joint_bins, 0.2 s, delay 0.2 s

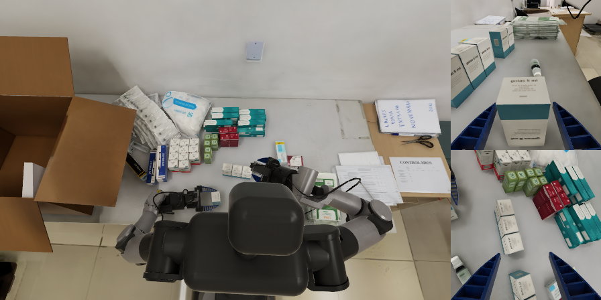R joints -30 -60 32 -146 136 -72 90, 339 -77 237, 49 47 -74, 87 -35 35, 64. L joints -3 42 -27 -69 -46 -69 40, 236 119 54, 14 -97 -20, -99 -14 0, 72. Camera -16 45 1218, 41 2 -91, 3 -100 -1

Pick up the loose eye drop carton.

128 128 128 128 128 128 128 159 127 128 127 127 126 130 127 164
